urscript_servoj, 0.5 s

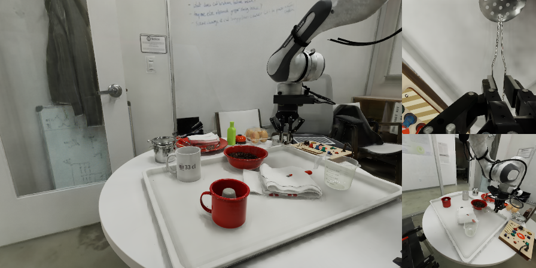R joints -14 46 -3 -86 6 128 27, 669 -183 89, -6 7 -100, 72 70 0, 14. Camera 134 490 327, 85 -46 -26, -48 -88 -2
servoj([-0.2412, 0.8107, -0.0508, -1.4951, 0.1040, 2.2253, 0.4667])
rq_move(212)

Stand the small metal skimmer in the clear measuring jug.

servoj([-0.0552, 0.5627, -0.2147, -1.8636, -0.0174, 2.4299, 0.7440])
rq_move(254)
